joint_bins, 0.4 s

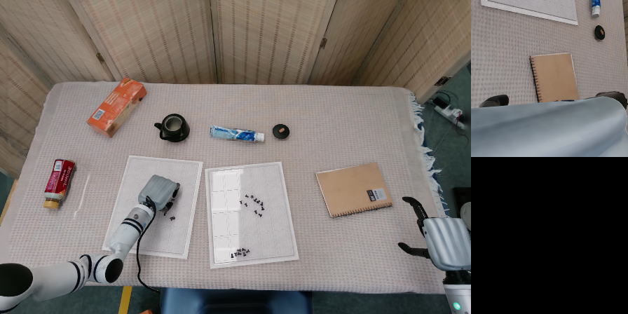R joints 2 -67 5 -88 -88 86 -5, 332 -424 196, 49 42 -77, 85 -5 52, 103, tips -17 69 145, -20 159 147, -29 79 93, -42 84 75, -56 85 63. L joints -51 -93 1 -72 49 47 27, 459 195 8, -6 -30 -95, 94 -34 5, 16, tips 6 98 114, 25 117 142, 24 81 82, 39 86 72, 57 83 68. Camera 208 -20 875, 42 1 -91, -2 -100 -2

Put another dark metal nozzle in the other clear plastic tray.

128 128 128 128 128 128 128 255 128 128 128 128 128 128 128 128 128 128 128 128 128 128 128 128 126 128 132 130 127 125 16 128 128 127 128 126 127 128 128 128 128 128 128 128 128 128
